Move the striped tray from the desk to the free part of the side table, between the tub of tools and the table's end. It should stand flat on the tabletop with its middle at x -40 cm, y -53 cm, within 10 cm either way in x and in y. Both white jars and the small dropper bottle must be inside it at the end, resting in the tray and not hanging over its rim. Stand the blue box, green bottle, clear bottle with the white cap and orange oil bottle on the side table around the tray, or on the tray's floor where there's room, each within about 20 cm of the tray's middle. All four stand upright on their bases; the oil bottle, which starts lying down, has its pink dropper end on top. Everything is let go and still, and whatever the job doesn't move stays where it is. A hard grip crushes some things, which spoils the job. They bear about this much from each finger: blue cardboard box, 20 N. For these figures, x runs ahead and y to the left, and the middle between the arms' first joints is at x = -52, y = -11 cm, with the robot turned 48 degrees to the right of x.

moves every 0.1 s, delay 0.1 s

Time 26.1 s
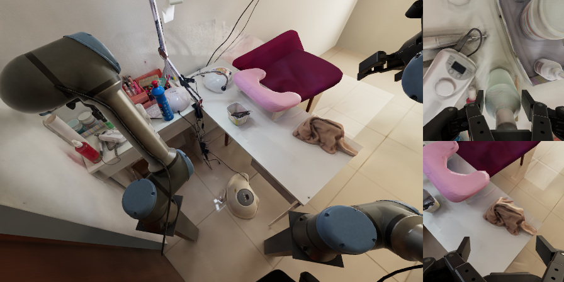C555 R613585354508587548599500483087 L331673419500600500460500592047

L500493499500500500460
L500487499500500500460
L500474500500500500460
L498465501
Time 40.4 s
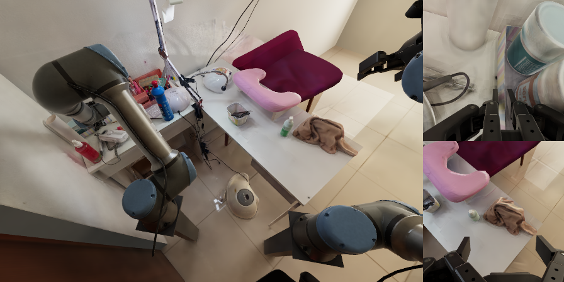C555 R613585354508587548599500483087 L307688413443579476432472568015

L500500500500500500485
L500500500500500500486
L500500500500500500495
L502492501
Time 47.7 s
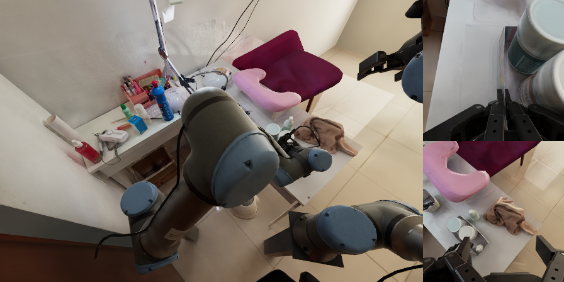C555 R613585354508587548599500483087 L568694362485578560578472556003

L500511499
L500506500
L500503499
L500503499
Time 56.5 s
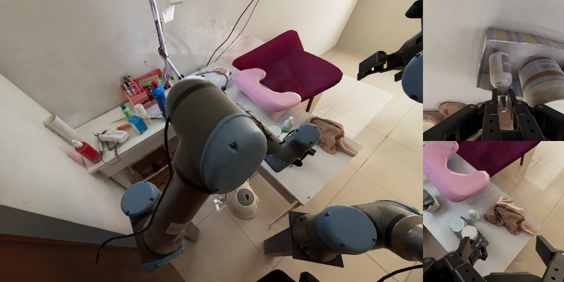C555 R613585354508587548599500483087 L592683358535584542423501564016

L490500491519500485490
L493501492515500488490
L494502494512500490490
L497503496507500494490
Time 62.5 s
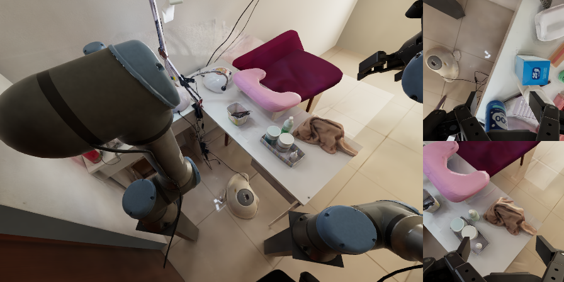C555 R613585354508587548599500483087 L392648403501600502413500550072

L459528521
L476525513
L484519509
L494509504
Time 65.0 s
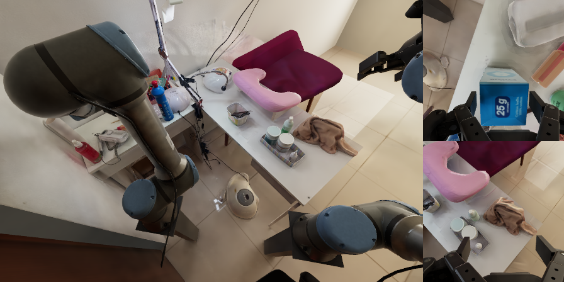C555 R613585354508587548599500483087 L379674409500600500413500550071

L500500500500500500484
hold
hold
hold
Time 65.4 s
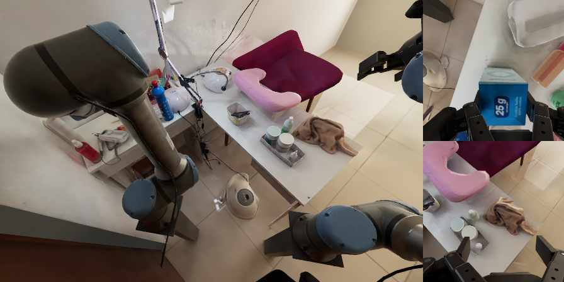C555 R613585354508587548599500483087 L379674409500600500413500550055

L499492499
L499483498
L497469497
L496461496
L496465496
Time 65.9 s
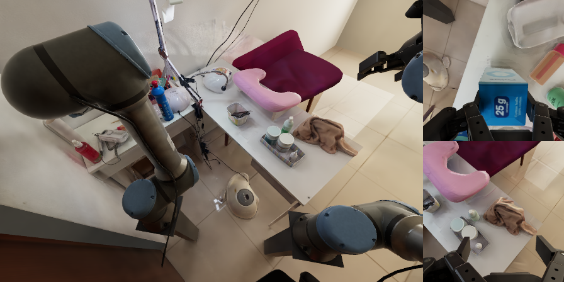C555 R613585354508587548599500483087 L379666408500600499413500550055

L498474497
L499488499
L499494500
hold
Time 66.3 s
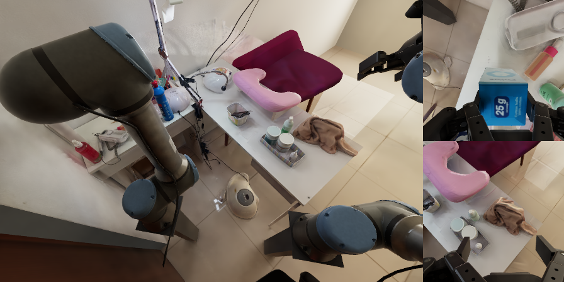C555 R613585354508587548599500483087 L379660407500600500413500550055

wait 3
L505497494
L511496488
L526495476
L536494470
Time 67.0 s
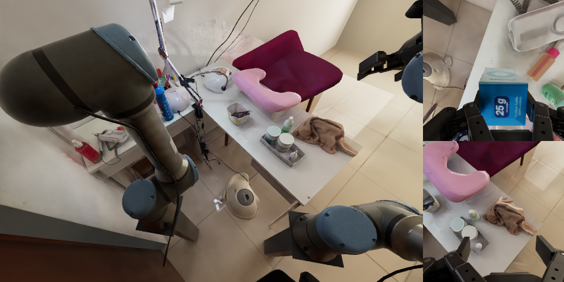C555 R613585354508587548599500483087 L381658405500600500413500550055

L553493466500507500500
L562493468500514500500
L573496475500520500500
L575498481500521500500
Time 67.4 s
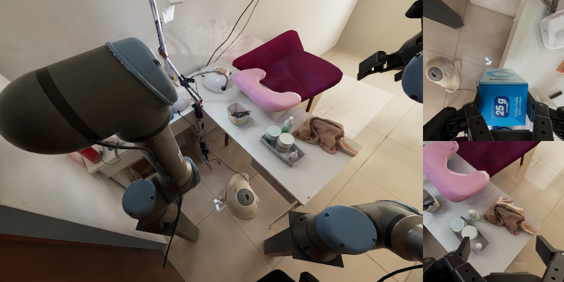C555 R613585354508587548599500483087 L400656394500600500419500558055

L578501488499522500500
L578502490499523500500
L578504493499523500500
L577504493500523500500
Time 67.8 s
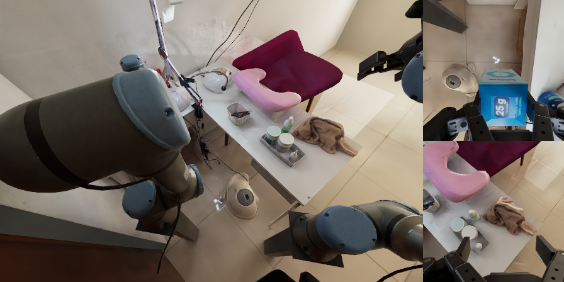C555 R613585354508587548599500483087 L431656389499600500441500581055

L577504494500522500500
L578505494500522500500
L578506494500522500500
L577505495500523500500
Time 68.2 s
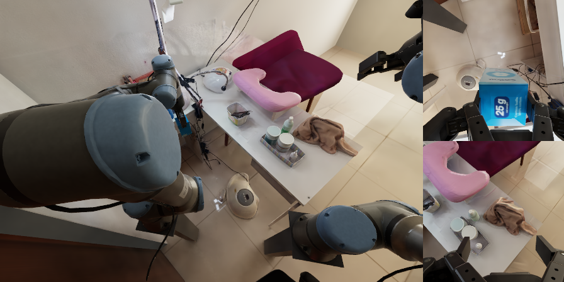C555 R613585354508587548599500483087 L459658387499600500466500594055

L577505491500523500500
L577505489499523500500
L576506483499523500500
L575506480500524500500
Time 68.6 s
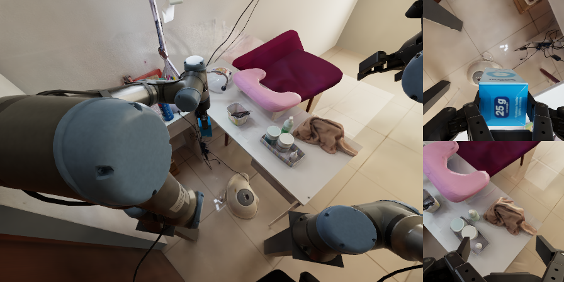C555 R613585354508587548599500483087 L483659384499600500490500600055

L573507474500524500500
L572507472500524500500
L569507467499523500500
L569507464500523500500
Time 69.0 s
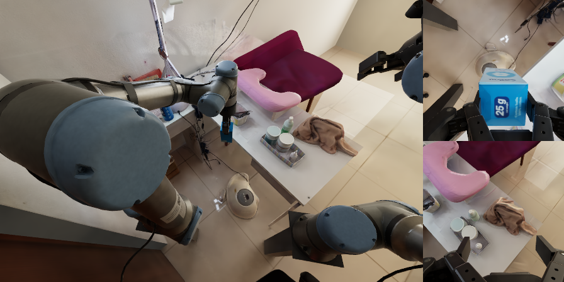C555 R613585354508587548599500483087 L510661375500600500520500598055

L566507459500523500500
L565508457500523500500
L562508454500523500500
L562508454500522500500
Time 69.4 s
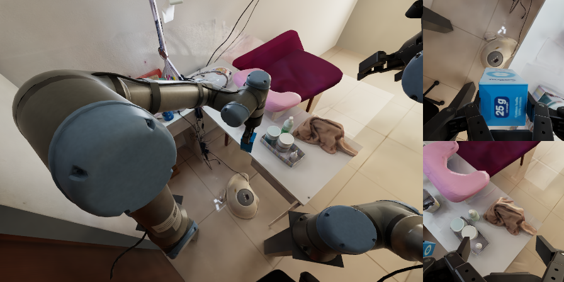C555 R613585354508587548599500483087 L534663361500600500548500588055

L561508453500522500500
L561508454500522501500
L558511457500522501500
L555514460500521501500
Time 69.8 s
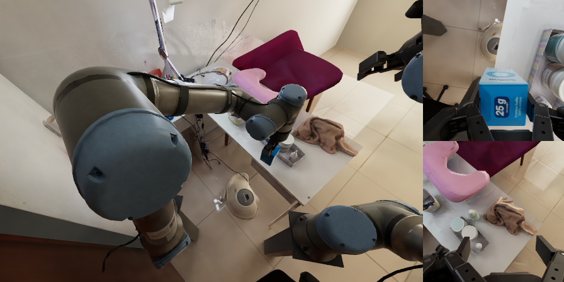C555 R613585354508587548599500483087 L559666342500600501572500569055

L545524471499514500500
L539530479499507500500
L526533490
L519530494
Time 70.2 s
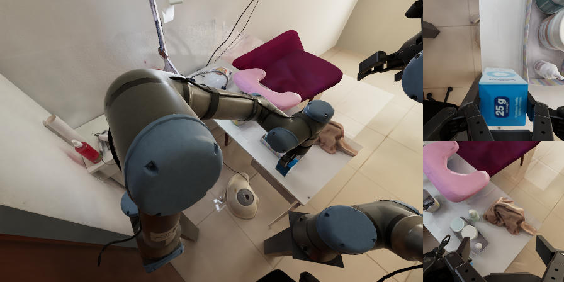C555 R613585354508587548599500483087 L572674335500600500580500559055

L508524498
L503518498
L500510499
L499506499
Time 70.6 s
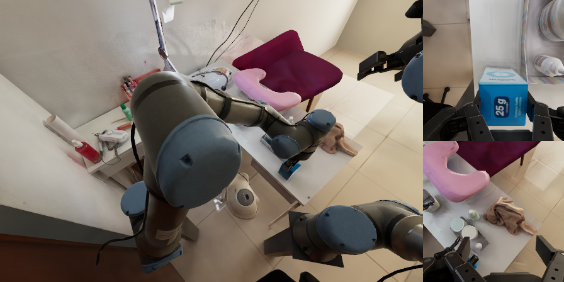C555 R613585354508587548599500483087 L576682334500600500580500559055

L499503499
L500502499
L500502499
hold
hold
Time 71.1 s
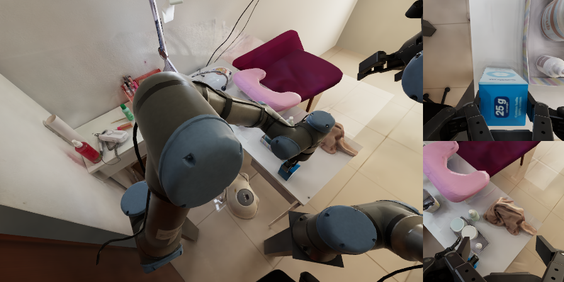C555 R613585354508587548599500483087 L576682334500600500581500559055

hold
L500500500500500500513
L500500500500500500513
L500500500500500500513
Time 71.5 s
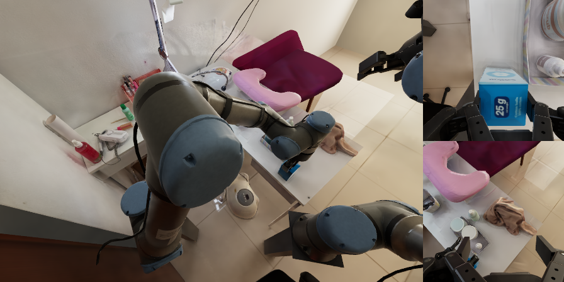C555 R613585354508587548599500483087 L576682334500600500581500559067

hold
hold
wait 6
L500491500
L500483500
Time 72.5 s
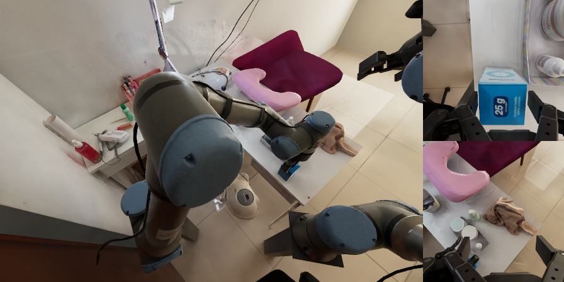C555 R613585354508587548599500483087 L576682334500600500581500559069

L497464500
L494453501
L476445508
L459448515
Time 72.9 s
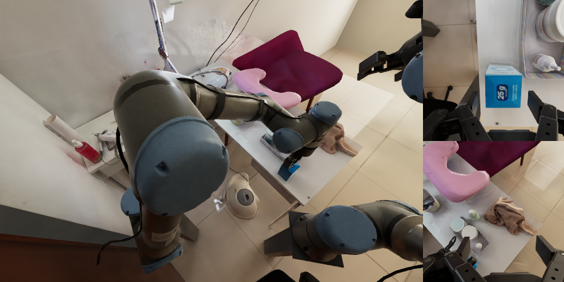C555 R613585354508587548599500483087 L574670334499600500581501559069

L443460527501495500500
L440473535501491500500
L438485544500488500500
L438488547500488499500
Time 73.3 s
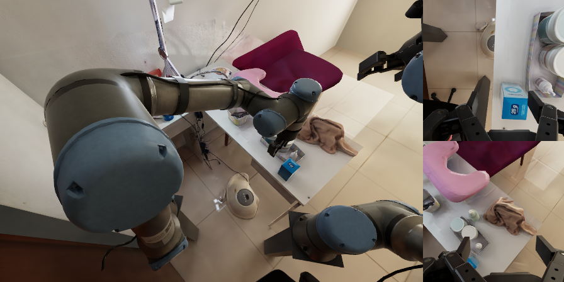C555 R613585354508587548599500483087 L555657343499600500576500565069

L439490548500487500500
L439490548500487500500
L438491547500487500500
L437492545500487500500
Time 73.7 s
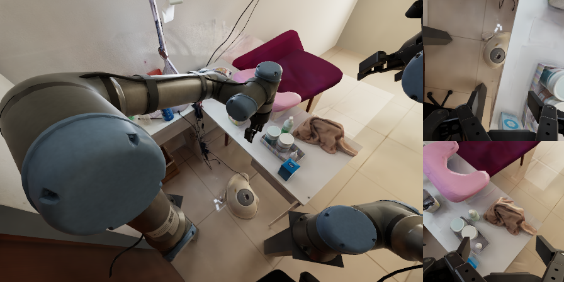C555 R613585354508587548599500483087 L530653363500600500563500577069

L435492541500487500500
L433492538500487500500
L429493533501487500500
L429494529501487500500
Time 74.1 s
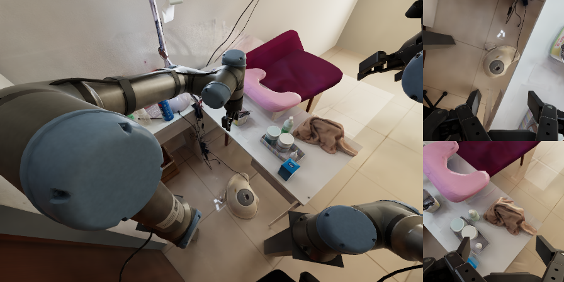C555 R613585354508587548599500483087 L506650377500600500550500587069

L426494524500487500500
L425494521500487500500
L424495516500487500500
L424496513500487500500
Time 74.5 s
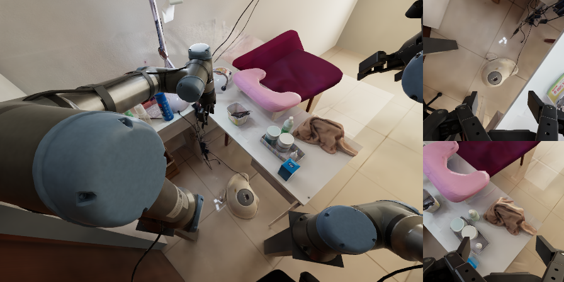C555 R613585354508587548599500483087 L483649384500600500537500593069

L423496508500487500500
L423496506500487500500
L423497506500487500500
L423498509500487500500
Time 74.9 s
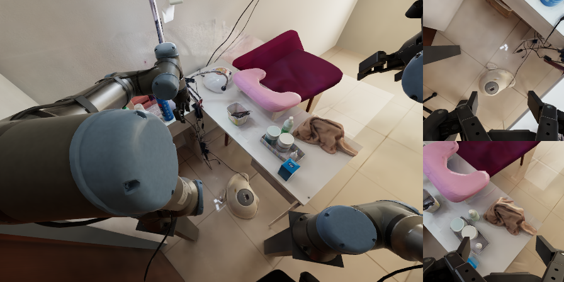C555 R613585354508587548599500483087 L455647388500600500521500598069

L423498512500487500500
L424498515500487500500
L425498521500487500500
L426500524500487500500
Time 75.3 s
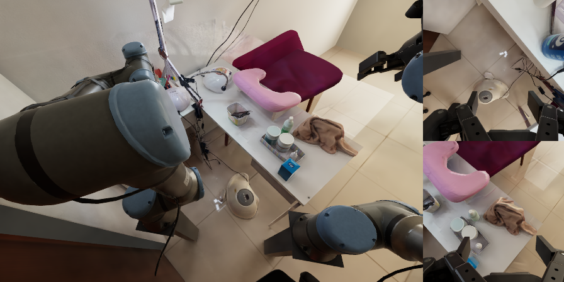C555 R613585354508587548599500483087 L427647392500600500505500600069

L428500529500487500500
L430501532500487500500
L432501537500487500500
L434502540501487500500
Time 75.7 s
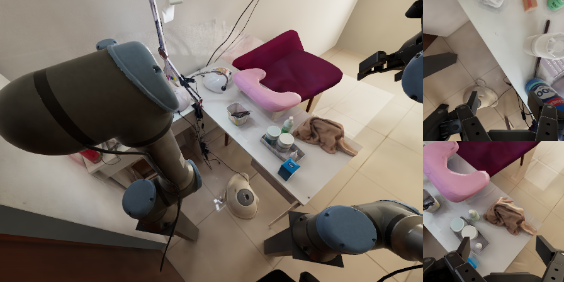C555 R613585354508587548599500483087 L402647403500600500488500599069

L435502543501487500500
L437502544500487500500
L437504544500487500500
L439506543500487500500
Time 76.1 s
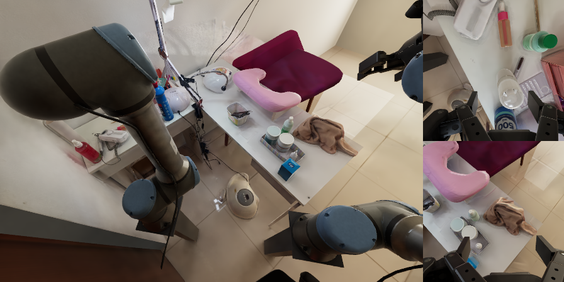C555 R613585354508587548599500483087 L378647419500600500472500596069

L447511537500490500500
L457514531500492500500
L473516519500496500500
L482515511
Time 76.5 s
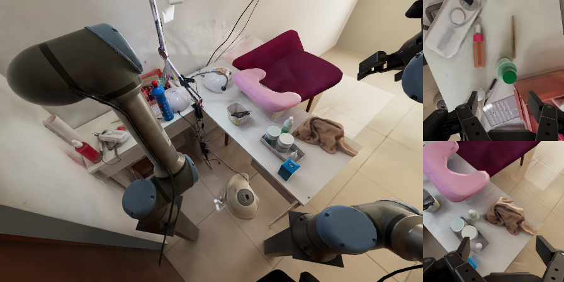C555 R613585354508587548599500483087 L359652432500600500460500592069

L493509504
L496504501
hold
hold
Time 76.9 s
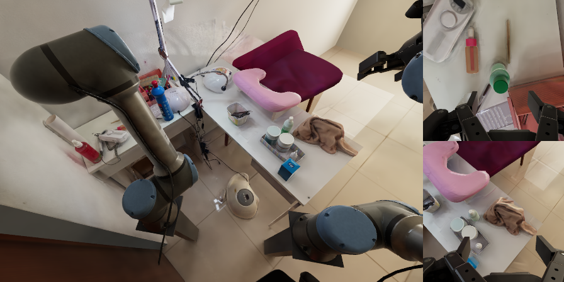C555 R613585354508587548599500483087 L357654433500600500460500592069

L499508500
L499517500
L500534500
L500544499
L501546499
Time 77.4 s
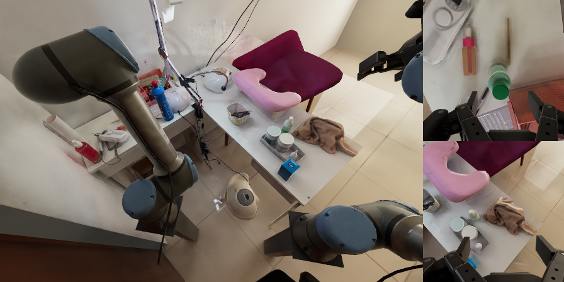C555 R613585354508587548599500483087 L357664434500600500460500592069

L500540500
L500529500
L500522500
L501511499
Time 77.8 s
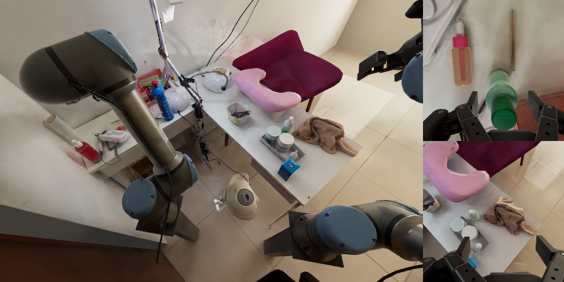C555 R613585354508587548599500483087 L357675434500600500460500592069

L501506499
hold
hold
hold
L500500500500500500460
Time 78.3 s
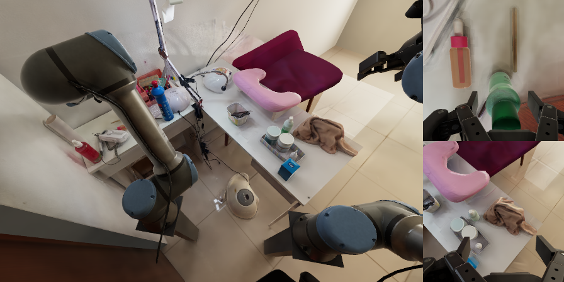C555 R613585354508587548599500483087 L357677434500600500460500592069

L500500500500500500460
L500500500500500500460
L500500500500500500460
L500494500500500500460
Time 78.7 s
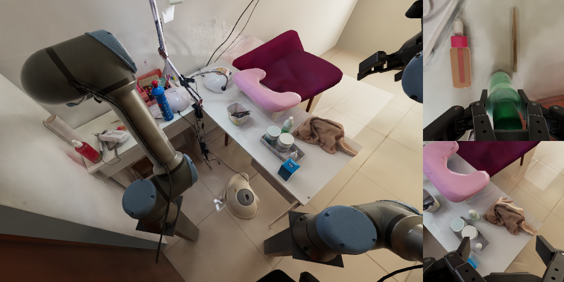C555 R613585354508587548599500483087 L357677434500600500460500592042

L500488500500500500460
L500474500500500500460
L499464501
L499459501
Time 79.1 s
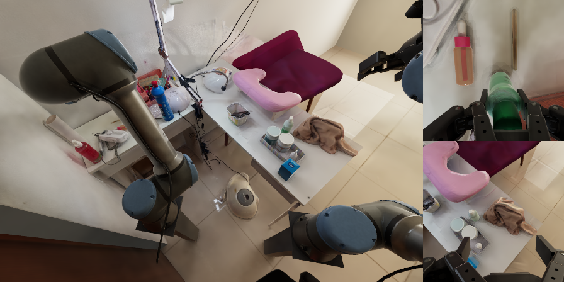C555 R613585354508587548599500483087 L357671433500600500460500592042

L499461501
L499470501
L499478501
L500489500
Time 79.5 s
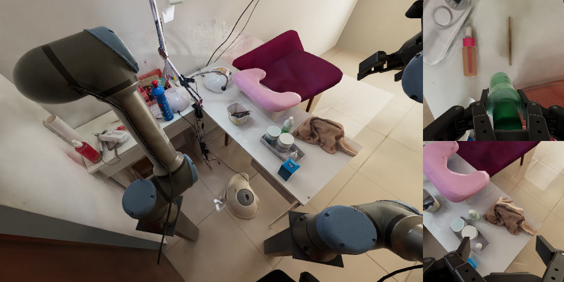C555 R613585354508587548599500483087 L357660433500600500460500592042

L500494500
L500498500
hold
L500498500
L500498500
hold
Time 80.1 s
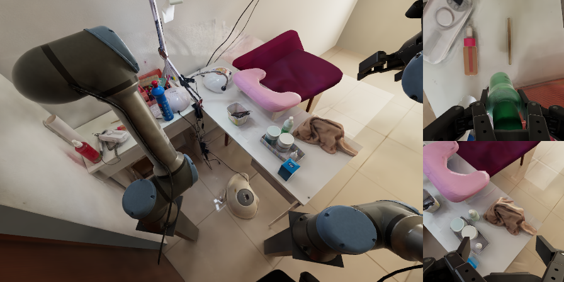C555 R613585354508587548599500483087 L357659433500600500460500592042

hold
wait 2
L502497492
L504495484
L512491468
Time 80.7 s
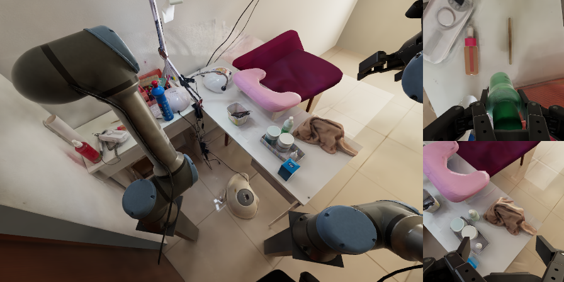C555 R613585354508587548599500483087 L358658432500600500460500592042

L518490459
L534489449500505500490
L543490448500509500490
L556493451500513500490
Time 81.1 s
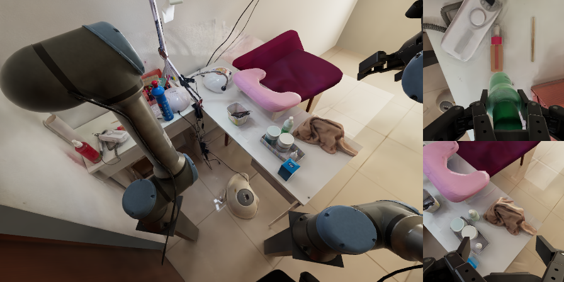C555 R613585354508587548599500483087 L369654414500600500465500594042

L562496457500514500490
L567499462500515500490
L568499463500515500490
L569501467500515500490
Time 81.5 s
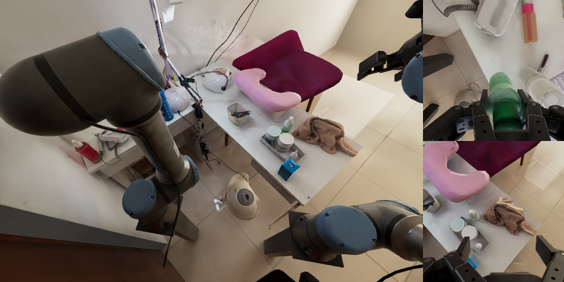C555 R613585354508587548599500483087 L389653401500600500480500598042

L571501469500516500490
L572503474500516500490
L574504477500515500490
L575506481500514500490
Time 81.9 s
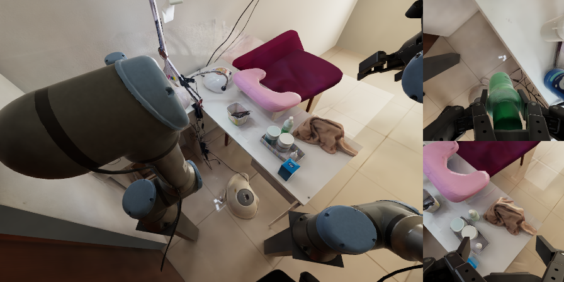C555 R613585354508587548599500483087 L419654389500600500502500600042

L576506483500514500490
L575507487500515500490
L576507489500515500490
L576509492500515500490
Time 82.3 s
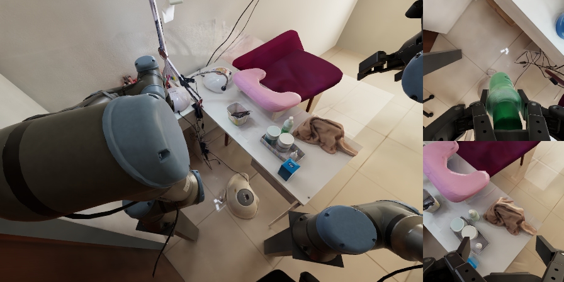C555 R613585354508587548599500483087 L443656385500600500518500598042

L577510493500514500490
L576511493500514500490
L576510492500514500490
L576511490500515500490
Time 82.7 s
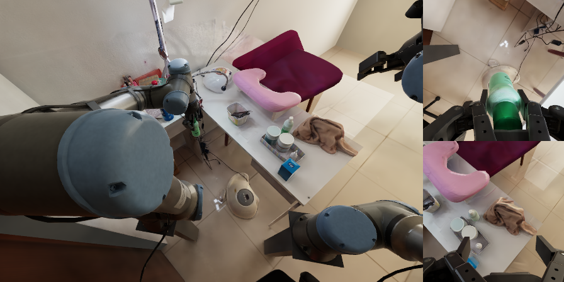C555 R613585354508587548599500483087 L474660381500600500537500593042

L576512489500515500490
L575514486500514500490
L575515484500514500490
L574517481500513500490
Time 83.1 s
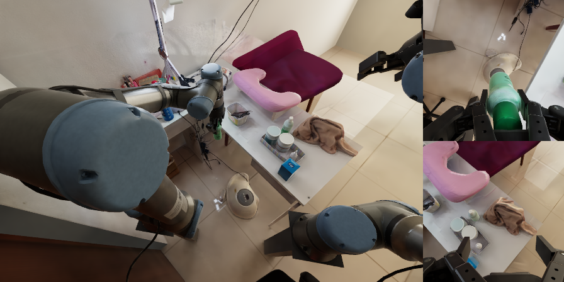C555 R613585354508587548599500483087 L498664377500600500552500586042

L573518479500514500490
L571519476500513500490
L570520474500514500490
L568520473500513501490
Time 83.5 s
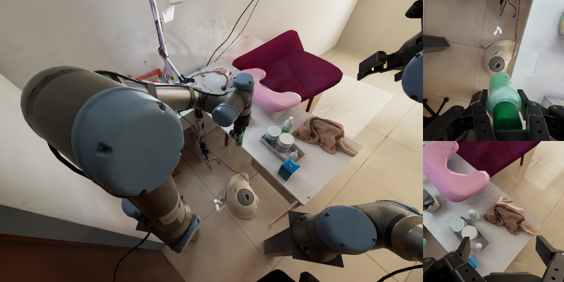C555 R613585354508587548599500483087 L528671368501600500567499574042

L567521473500513501490
L561520477500510500490
L556520479499509500490
L541520487499505500490
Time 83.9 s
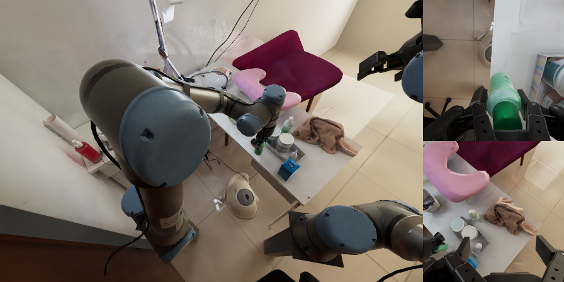C555 R613585354508587548599500483087 L550678359500600500577500564042

L530521493
L513519499
L506516500
L500509500
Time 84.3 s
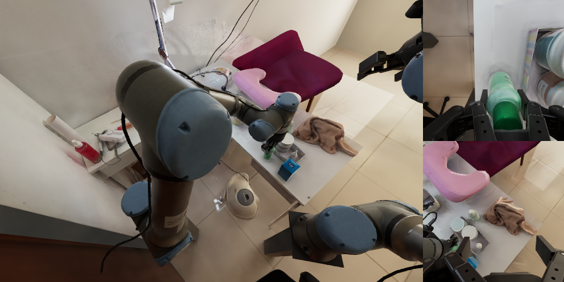C555 R613585354508587548599500483087 L558684357500600500578500562042

L499506500
L500502500
hold
hold
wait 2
